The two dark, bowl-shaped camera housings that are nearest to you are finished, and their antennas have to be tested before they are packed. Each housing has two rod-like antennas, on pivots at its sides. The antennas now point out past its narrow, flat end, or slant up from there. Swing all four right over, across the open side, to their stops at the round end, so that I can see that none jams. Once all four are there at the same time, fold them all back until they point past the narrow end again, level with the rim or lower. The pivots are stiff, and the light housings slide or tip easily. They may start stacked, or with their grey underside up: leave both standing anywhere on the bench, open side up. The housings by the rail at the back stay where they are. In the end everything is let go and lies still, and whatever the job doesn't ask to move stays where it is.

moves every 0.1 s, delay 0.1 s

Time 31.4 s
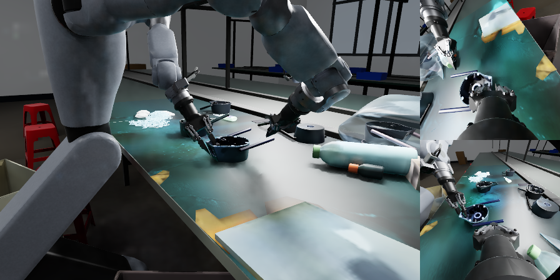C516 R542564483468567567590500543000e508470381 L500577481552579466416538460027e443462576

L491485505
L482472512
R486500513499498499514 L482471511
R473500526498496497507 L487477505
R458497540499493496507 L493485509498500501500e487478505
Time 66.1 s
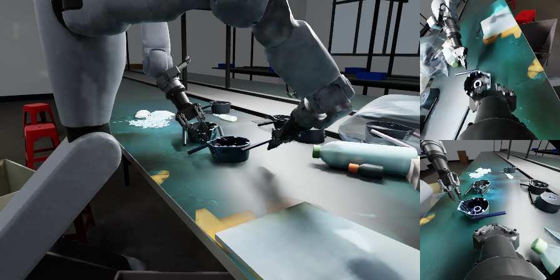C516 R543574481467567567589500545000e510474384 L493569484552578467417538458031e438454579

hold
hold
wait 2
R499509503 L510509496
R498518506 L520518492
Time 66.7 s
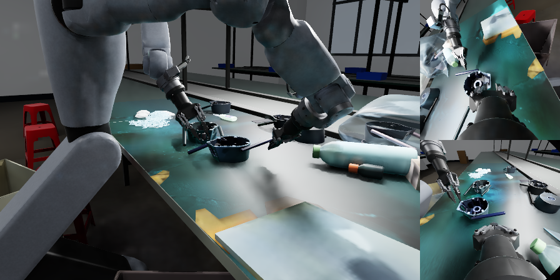C516 R543574481467567567589499545000e510474385 L494569484553578467417538458031e439454578

R496521506 L520523490
R497519505 L517522490
R499511502e504501510 L509513493500500501469
R499505500e503498507 L502505497500500501469
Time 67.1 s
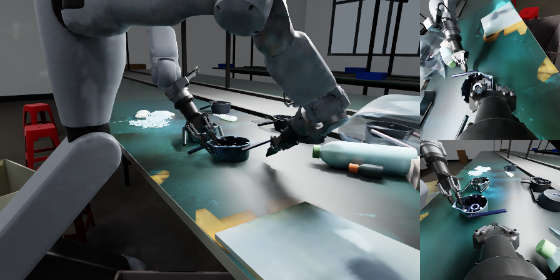C516 R543581484467566567589499545000e511477388 L501576481553578467418538458031e445459574

R501501498 L500500499500500500480e498505503
Le498505503
hold
hold
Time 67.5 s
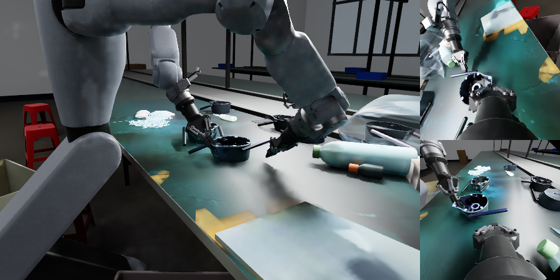C516 R542582484467567567589499545000e512476389 L501578481552579467417538458004e445461574

R494500511
R488499523
R487491521
R492483511
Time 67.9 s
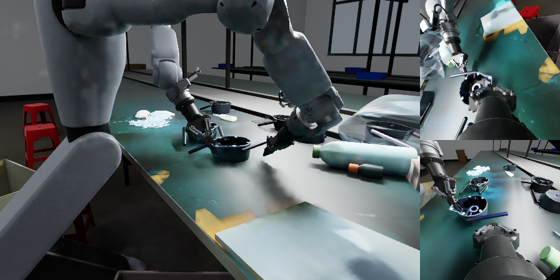C516 R540581489467567567589499545000e512476390 L501578481552579467417538458004e445461574

R495467502
R490455497
R480452492
R470457489
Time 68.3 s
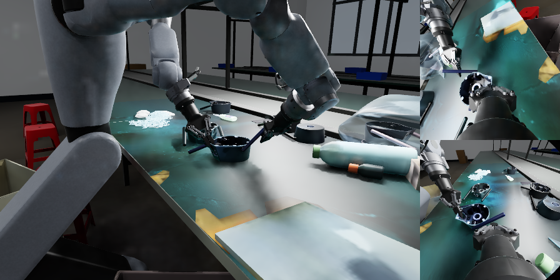C516 R537569488468567567590499544000e509470384 L501577481553579467417538458004e445461574

R458468484
R452477481 Le498504503
R449492479 Le498504503
R449503479
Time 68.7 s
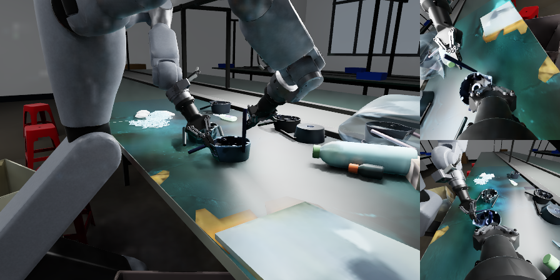C516 R523558481468567567590499544000e499466368 L501578481552579467417538458004e445462574

R452519480
R456528482
R466536485
R475540489
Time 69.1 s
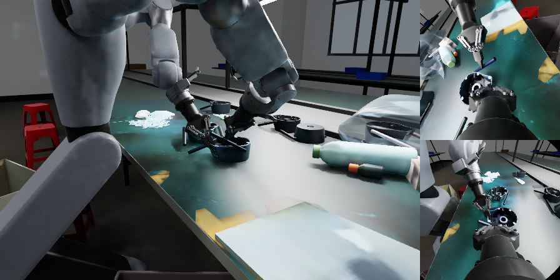C516 R507565474468567567589498545000e490469359 L501578480552579467417538458004e445462574

R485536493
R492530495
R504499484
R512472471
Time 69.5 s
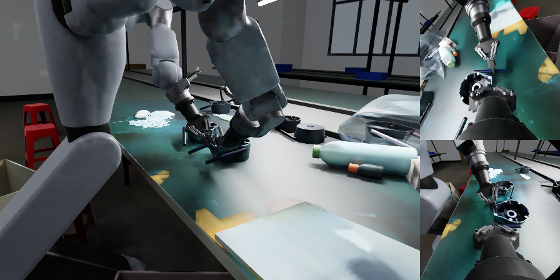C516 R502577471466566567589499545000e491470360 L501578480552579467417538458004e445462574

R514474482
R506490497
hold
hold
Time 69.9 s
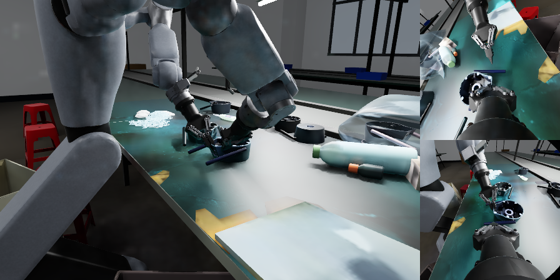C516 R505570465467567567589499545000e484470354 L501578480552579467417538458004e445462575

R505486488500499500518 L500500500500500500525
R512472476500499500518 L500500500500500500525
R523461469500501499540 L492488505500500500523
R525456465500501499530 L483476511500500500508
R524459468501501499535 L480466514500500500510
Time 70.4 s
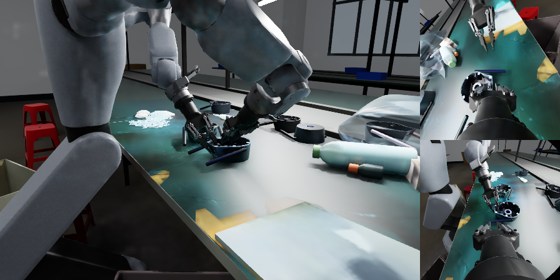C516 R509558454465567566588501547032e476472349 L500575482553578467417538458029e442460576

R522466473501502499521 L479464515500500500508
R513481485500502499513 L481458519500500500519
R506494496 L481454523500501501515e456449513
L486457521500501500519e457451508
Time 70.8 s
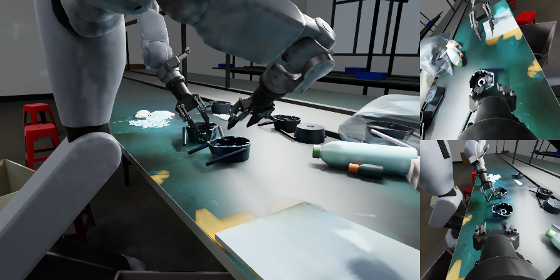C516 R515547446467567567589500545059e470474346 L492559489552579467417537458045e430448584

L489464520500500499512
L492482511500500500507
L496494503
L496502499
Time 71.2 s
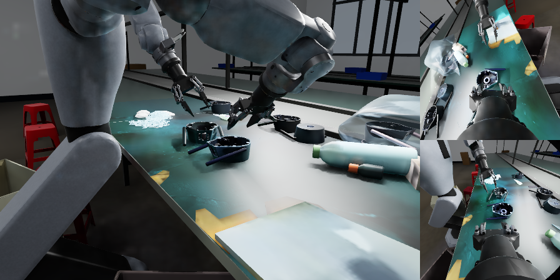C516 R515547446467567567589500545060e470474346 L490547496553578467418539458060e416435586

L497502500
L497502500
L497502500
L498502500
hold
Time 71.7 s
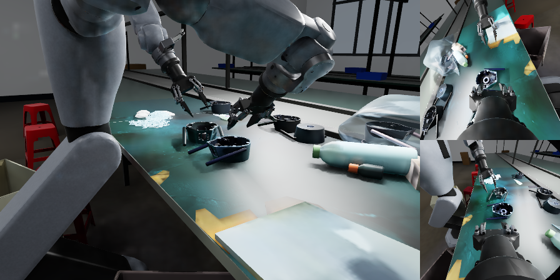C516 R515547446467567567589500545060e470474346 L489547495553578467418538458060e416435587

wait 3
R489498513500499500494 L500504517496495504500
R477496527500499500494 L500508535491490507500
R465493540501498500486 L506509554489484509493
R459492546501498500489 L505511560488483511493
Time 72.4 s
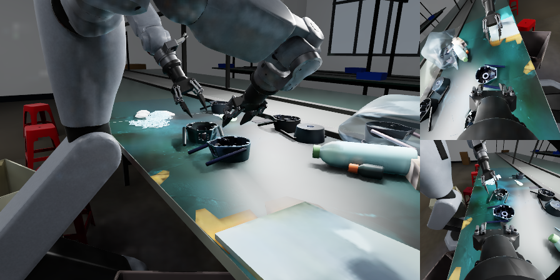C516 R510547453467567567589500545054e470474346 L488550504549580465419527448059e408438591

R455491549500498501483 L507510563487482510490
R455491549500497500488 L507511564487482510493
R455492548500497500483 L506512564487482510491
R455492548500497500488 L507511565488482510494
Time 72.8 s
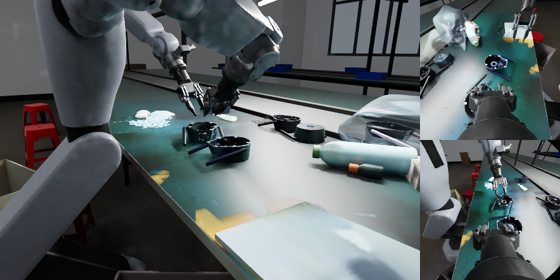C516 R495544472467567567589500545035e475472348 L488555527544580460431503428048e392443597

R455493547500497500483 L506512565488482511492
R455493546500497500488 L505513565488482511494
R455493546500497501485 L504513565488482511492
R455493546500497501491 L504513563489483510494
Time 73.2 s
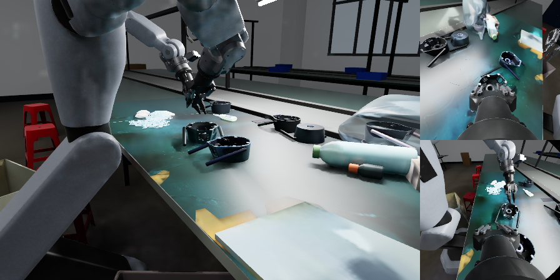C516 R478541492466567566589499546016e488467358 L489559550541579455452477415040e385448599

R462495538500498500487 L505512549492487508494
R468495530500498500492 L504511536494490506500
R482497516 L506513515497495503500
R493499505 L508517503
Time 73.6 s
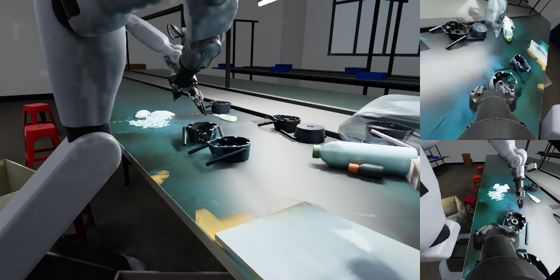C516 R465538507465566566588500548000e500463371 L491563567540578453469463412033e387451600

L506510496
L503503500
L503499502
L503499502
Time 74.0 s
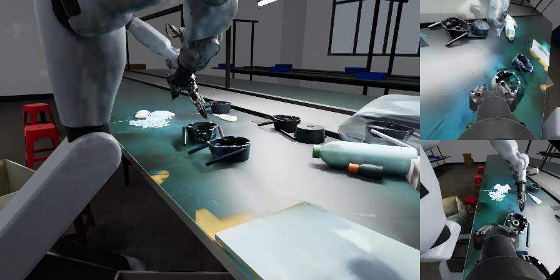C516 R464538507464566566588500548000e501462372 L492567566540579453470462412033e390452600

L502499501
L502499501
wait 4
L500511496500493500500
L500522491500487500500
L499526483499492501500
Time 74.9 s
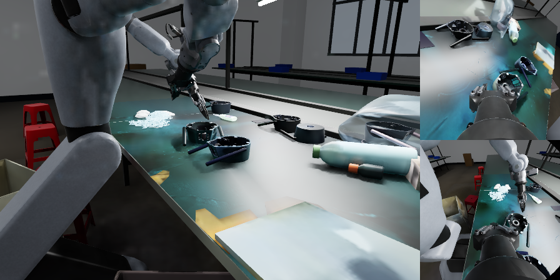C516 R464538507464566566588500548000e502462373 L494569567544579457476464410033e390453600

L506522482
L507512490499501500467
L501505496499501500467
L500500501500500500479
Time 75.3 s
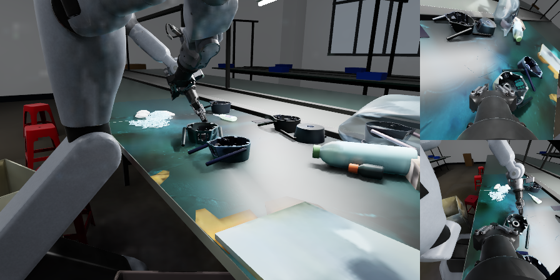C516 R464538507464566566588500548000e502462373 L495576562546578458480463409012e393457601

L499500499
L499500499
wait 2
L500493500
L500486500
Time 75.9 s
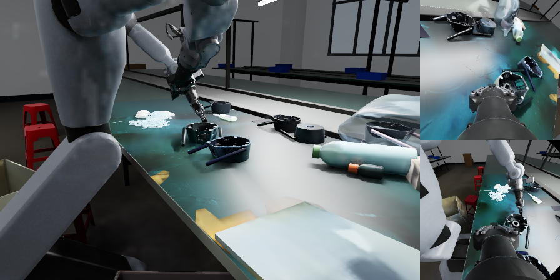C516 R464538507464566566588500548000e502462373 L495576562546578458480463409000e393457601

L500482500
L500482499
L500489499
L500496499
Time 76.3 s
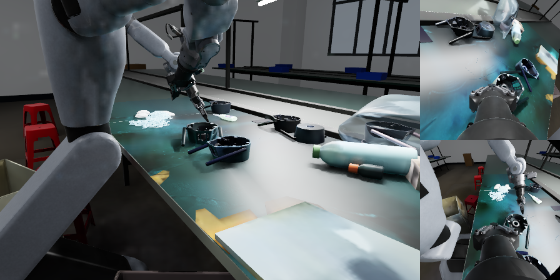C516 R464538507464566566588500548000e502462373 L495570562546578458480463409000e390454600

hold
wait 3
R500500500500500500520 L493482507500500500514
R500500500500500500520 L485464514500500500506
R500500500500500500537 L482450524500500499538
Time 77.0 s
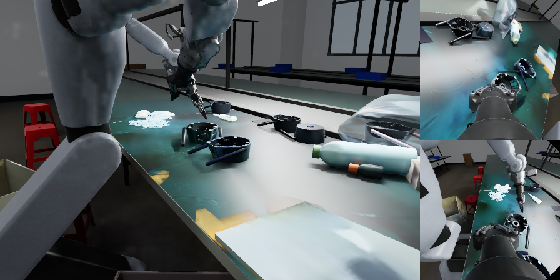C516 R464538507464566566588500548010e502462373 L493565564545579457480462410005e385453600

R500500500500500500525 L479447526500500499533
R500500500500500500535 L483455525501499499540e467482492
R500500500500500500524 L487465519501499499528e479480491
R500500500500500500515 L492483511501500500517
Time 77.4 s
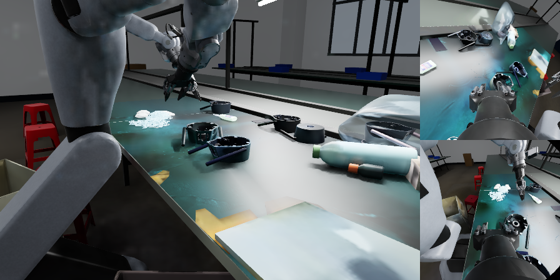C516 R464538507464566566588500548051e502462373 L485546573545578457480462410048e370448599

L498495505500500500506
L499501502
L500501502
L500501502
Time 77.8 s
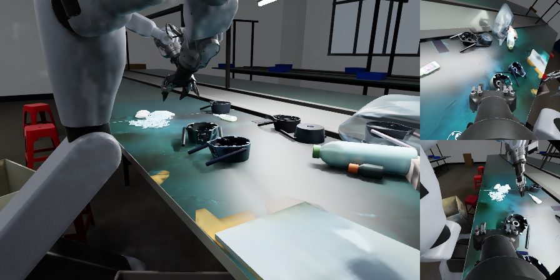C516 R464538507464566566588500548060e502462373 L484543574545578457480462410059e368445597

L500501502
hold
hold
hold
hold
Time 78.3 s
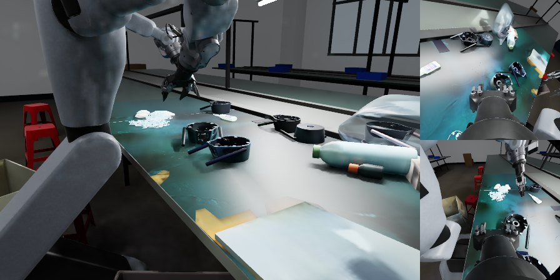C516 R464538507464566566588500548060e502462373 L484544575545578457480462410059e368445597

hold
hold
hold
hold
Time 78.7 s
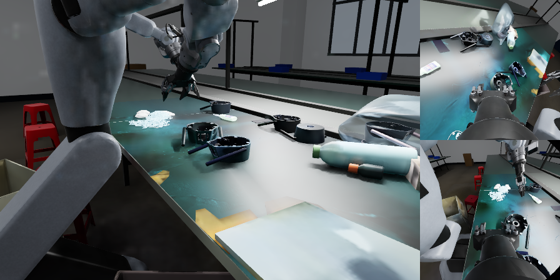C516 R464538507464566566588500548060e502462373 L484544575545578457480462410059e368445597

hold
hold
hold
hold
